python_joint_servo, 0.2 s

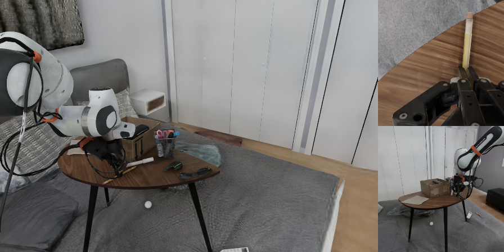R joints 7 12 7 -124 -5 138 35, 561 135 13, 7 -2 -100, 28 96 0, 7. Camera -92 -462 584, 83 38 -40, 41 -91 -1
arm.servo_j([0.118, 0.215, 0.127, -2.159, -0.092, 2.404, 0.609])
arm.gripper.move(0.007)

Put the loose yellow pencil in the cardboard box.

arm.servo_j([0.113, 0.195, 0.126, -2.152, -0.087, 2.370, 0.599])
arm.gripper.move(0.000)
